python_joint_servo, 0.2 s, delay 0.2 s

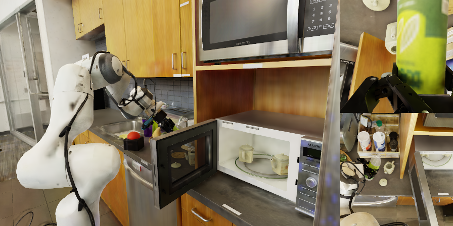R joints 50 29 -27 -96 -36 119 107, 662 173 158, 32 -61 -72, 88 47 0, 61. Camera -231 -559 504, 74 65 -19, 65 -76 -4
arm.servo_j([0.879, 0.506, -0.472, -1.683, -0.630, 2.074, 1.872])
arm.gripper.move(0.061)

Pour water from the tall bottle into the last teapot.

arm.servo_j([0.988, 0.464, -0.543, -1.822, -1.020, 2.263, 1.953])
arm.gripper.move(0.022)
